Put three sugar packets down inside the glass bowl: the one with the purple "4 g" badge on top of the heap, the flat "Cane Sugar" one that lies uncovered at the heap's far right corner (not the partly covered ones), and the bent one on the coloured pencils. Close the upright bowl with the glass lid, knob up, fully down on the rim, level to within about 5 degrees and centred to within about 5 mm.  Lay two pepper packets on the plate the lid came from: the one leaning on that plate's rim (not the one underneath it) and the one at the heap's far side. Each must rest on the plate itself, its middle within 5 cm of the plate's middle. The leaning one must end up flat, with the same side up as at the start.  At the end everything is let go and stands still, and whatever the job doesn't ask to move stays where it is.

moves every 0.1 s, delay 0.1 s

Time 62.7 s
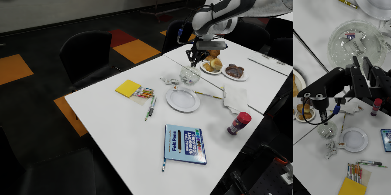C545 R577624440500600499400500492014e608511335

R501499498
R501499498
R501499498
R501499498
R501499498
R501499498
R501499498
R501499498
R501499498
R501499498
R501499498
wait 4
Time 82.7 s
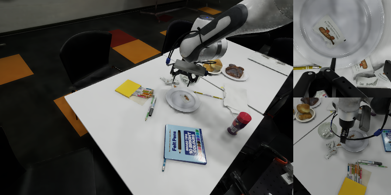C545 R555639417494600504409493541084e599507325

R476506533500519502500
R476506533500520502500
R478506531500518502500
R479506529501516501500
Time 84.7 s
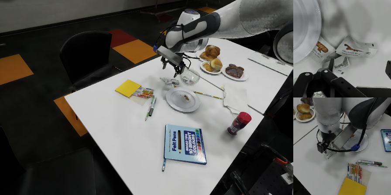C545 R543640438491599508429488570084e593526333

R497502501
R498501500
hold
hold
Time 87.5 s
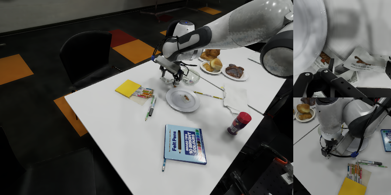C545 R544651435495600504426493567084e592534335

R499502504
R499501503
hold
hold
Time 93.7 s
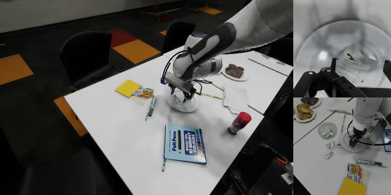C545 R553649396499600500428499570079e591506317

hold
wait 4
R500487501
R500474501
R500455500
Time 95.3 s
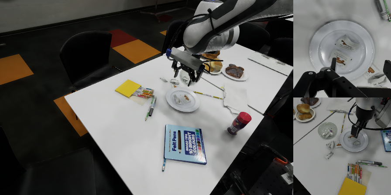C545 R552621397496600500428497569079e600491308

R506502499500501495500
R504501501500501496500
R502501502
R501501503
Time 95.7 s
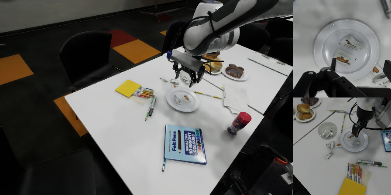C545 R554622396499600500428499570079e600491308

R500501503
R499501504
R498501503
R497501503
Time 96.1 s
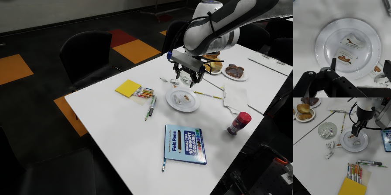C545 R554622396500600500429500570079e600491308

R498500502
hold
hold
hold
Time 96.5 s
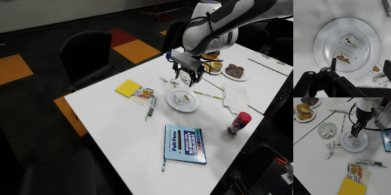C545 R553622397500600500428500570079e599492308

hold
hold
hold
hold
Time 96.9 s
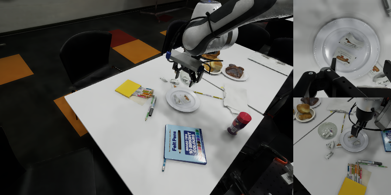C545 R553622397500600500428500570079e599492308

hold
hold
hold
hold
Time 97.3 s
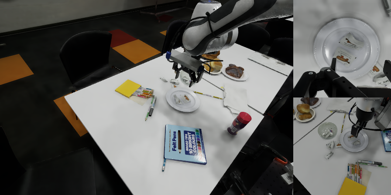C545 R553622397500600500428500570079e599492308

hold
hold
hold
hold
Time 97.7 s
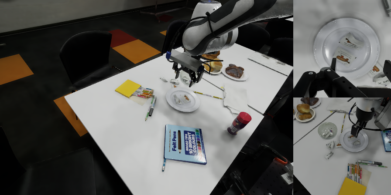C545 R554622397500600500428500570079e599492308

done
